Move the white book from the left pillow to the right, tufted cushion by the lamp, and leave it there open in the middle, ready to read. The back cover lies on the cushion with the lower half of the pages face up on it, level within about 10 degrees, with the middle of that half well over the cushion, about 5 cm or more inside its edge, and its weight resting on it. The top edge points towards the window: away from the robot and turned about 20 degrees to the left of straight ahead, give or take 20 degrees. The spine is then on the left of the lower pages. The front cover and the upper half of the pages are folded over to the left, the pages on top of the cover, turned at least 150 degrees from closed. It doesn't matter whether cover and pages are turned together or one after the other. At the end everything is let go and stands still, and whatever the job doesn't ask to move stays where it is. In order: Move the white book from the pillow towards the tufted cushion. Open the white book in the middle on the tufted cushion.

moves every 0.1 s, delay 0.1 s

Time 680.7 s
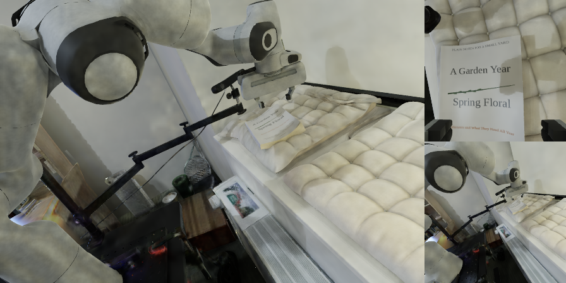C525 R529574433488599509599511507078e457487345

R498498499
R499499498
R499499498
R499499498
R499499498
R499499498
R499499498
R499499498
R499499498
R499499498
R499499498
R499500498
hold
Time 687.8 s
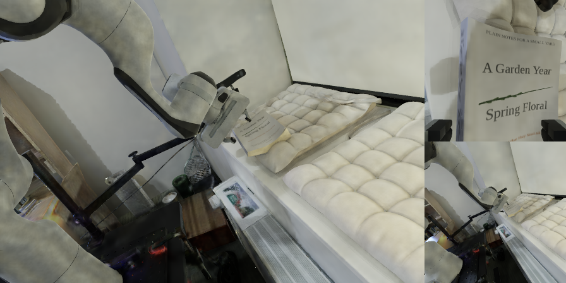C525 R494586429557581511580442516078e435462354

R489481494507506468500
R494488496508505468500
R498491498508505469500
R503490500508504475500
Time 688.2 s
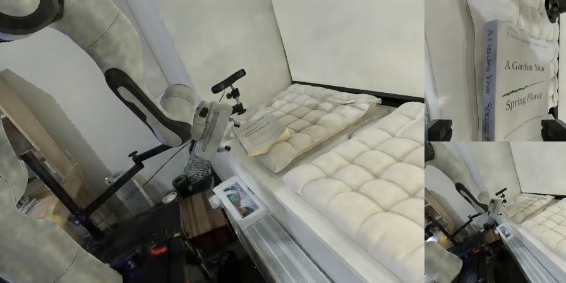C525 R487588426576563512562423514078e430460359

R508492503508504479500
R514493505507503483500
R517494506507503485500
R517495506506503486500
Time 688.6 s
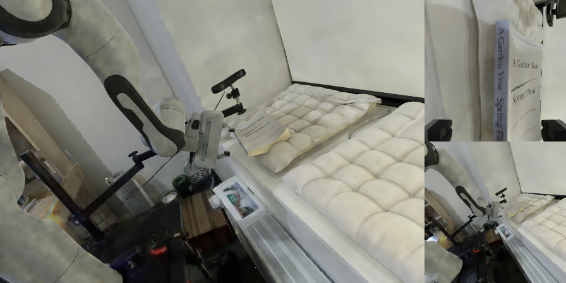C525 R485591425584552513551415512078e429462362

R517495507506503487500
R516494507506503487500
R516494508506502487500
R517492508506502488500
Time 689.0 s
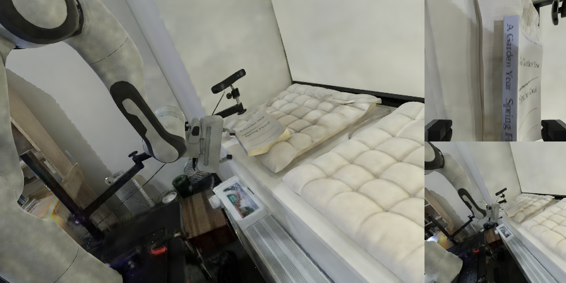C525 R485594425588546513545411511078e431465365

R517489508506502490500
R517487508506503492500
R518484508506503492500
R518483509506502493500
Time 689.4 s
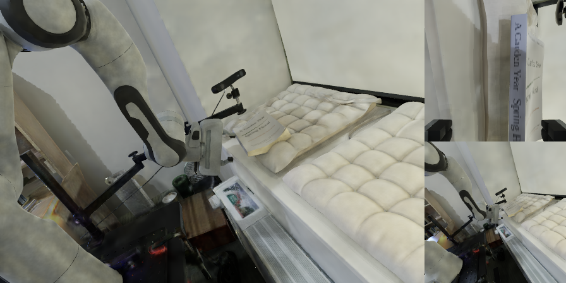C525 R484595425589544513543410510078e432466366

R518483509505502493500
R517483509505502493500
R515485508504502494500
R510489506503501496500
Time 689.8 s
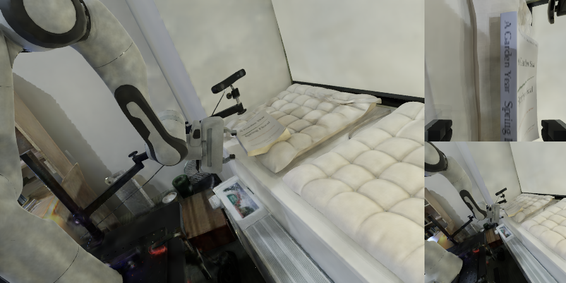C525 R488593426591540513539408507078e431467367

R505493503
R501497500
R499498498
R499499498
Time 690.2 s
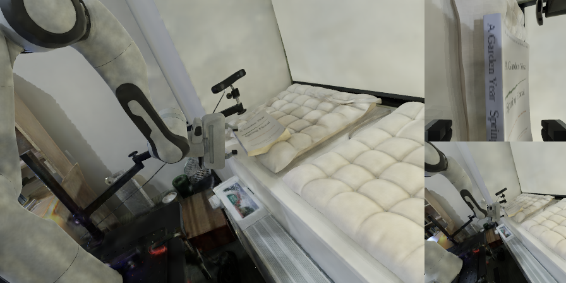C525 R489591427592538514537407505078e431466368

R499499498
R499499498
R498499498
R498499498
R498499498
R499499499
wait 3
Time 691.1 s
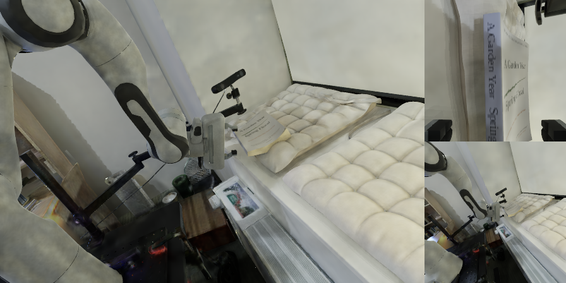C525 R489591427592537514537407505078e431466367

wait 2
R506501501
R511501501500499500500
R517501502
R521501503
R523502504
R521504505
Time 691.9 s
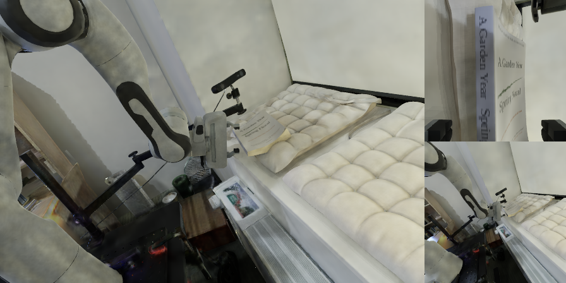C525 R493590427592536515535407505078e431466367

R517506505
R515507505
R514508505499499503500
R514509505498499503500
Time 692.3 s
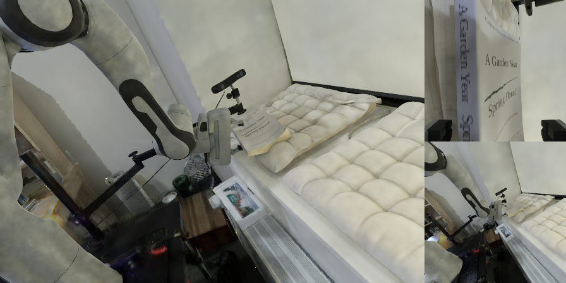C525 R496588427592535515535406504078e432466366

R515508505498500503500
R516507505498500502500
R514507505498500502500
R512508505498500502500
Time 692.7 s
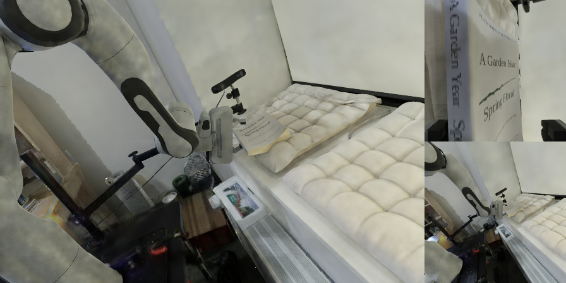C525 R498588428592536515536407504078e432466366

R511508504497500502500
R511508504497500502500
R510508504497500502500
R510508504498500502500
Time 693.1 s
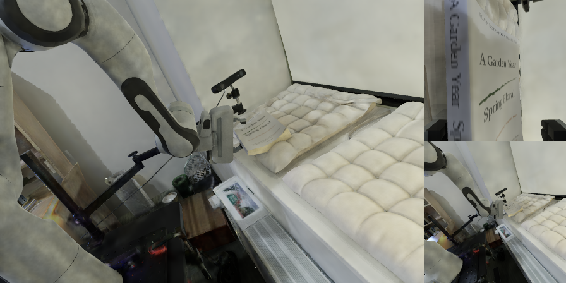C525 R498588428592536515536407504078e433467365

R509508503
R505507502
R502506502
R501505501
